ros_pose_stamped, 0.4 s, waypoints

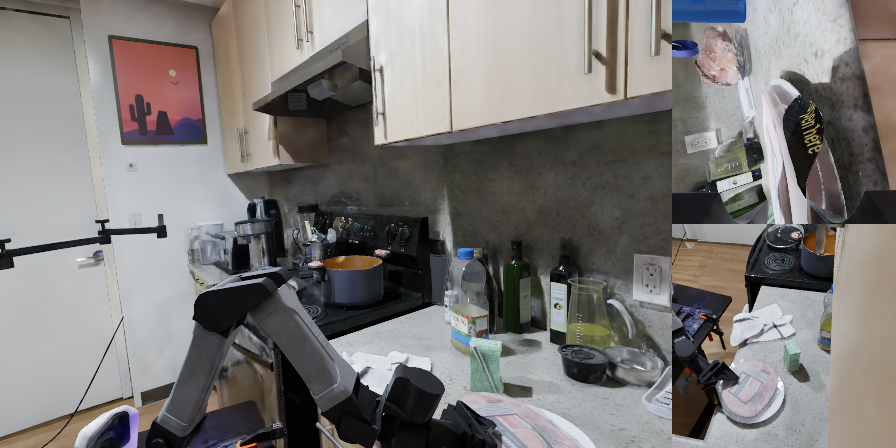R 483 -242 47, 90 -24 -37, -35 14 -93, 36. Camera 40 -670 479, 41 90 -11, 90 -42 -7
pose: {position: {x: 0.4826, y: -0.2424, z: 0.0466}, orientation: {x: -0.491, y: 0.668, z: -0.436, w: 0.351}}
gripper: {position: 0.0357}

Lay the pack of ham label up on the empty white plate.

pose: {position: {x: 0.4503, y: -0.2293, z: 0.0582}, orientation: {x: -0.507, y: 0.663, z: -0.435, w: 0.337}}
gripper: {position: 0.0379}
